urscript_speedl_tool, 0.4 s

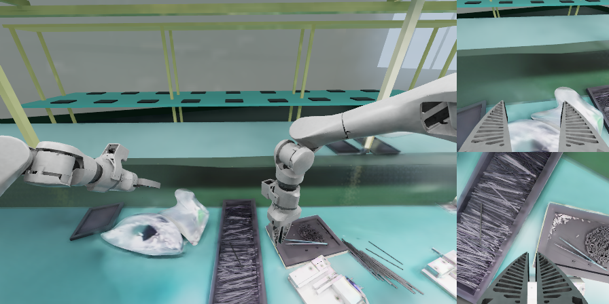R 166 563 431, 0 100 1, 89 0 45, 13. L -324 419 563, 9 69 71, 99 0 -12, 109. Base. Camera 643, 0 45 89, 100 1 0

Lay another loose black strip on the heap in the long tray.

speedl(in_tool([-0.110, 0.256, -0.008, -0.01, 0.00, -0.09]), a=5) # right
rq_move(225) # right
speedl(in_tool([0.000, 0.000, 0.000, 0.00, 0.00, 0.00]), a=5) # left
rq_move(24) # left
set_base([0.000, 0.000, 0.000])
